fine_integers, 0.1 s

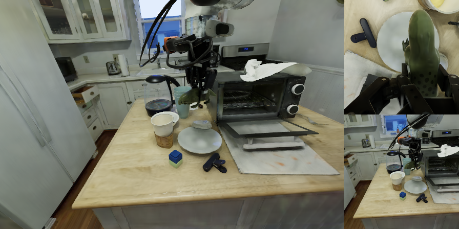R 660 75 194, 0 1 -100, 97 -24 0, 42. Camera 379 407 350, 71 -53 -46, -63 -77 -7
66041,7457,19410,-24659,-19332,-59,4236

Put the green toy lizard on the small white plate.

65934,8366,15513,-25309,-18656,29,206
